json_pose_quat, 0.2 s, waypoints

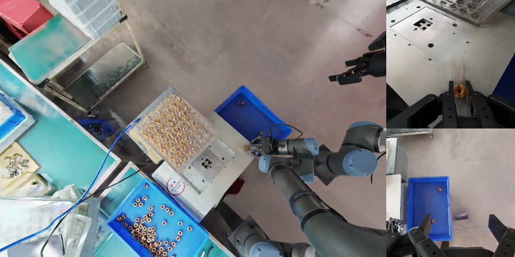R 376 -348 438, 45 -1 -89, 1 -100 2, 88. L 345 -12 56, 50 51 -70, 71 -70 0, 20. Camera 449 301 1020, 17 -16 -97, -64 -77 1
{"right": {"position": [0.376, -0.348, 0.438], "rotation": [0.010, 0.973, 0.008, 0.232], "gripper": 0.088}, "left": {"position": [0.345, -0.012, 0.056], "rotation": [0.149, -0.850, -0.358, -0.356], "gripper": 0.020}}

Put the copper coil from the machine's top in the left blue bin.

{"left": {"position": [0.345, -0.009, 0.073], "rotation": [0.149, -0.851, -0.359, -0.354], "gripper": 0.000}}
